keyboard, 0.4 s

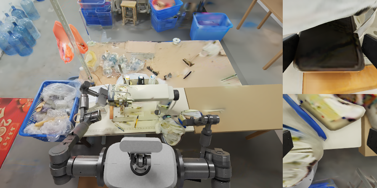R 434 1237 469, -2 97 25, 100 2 0, 94. L -251 1255 703, 78 62 -6, -6 -1 -100, 78. Camera 1316, 1 84 54, 100 -1 0

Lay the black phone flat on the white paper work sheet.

L> a60 r39 s4 e1 x18
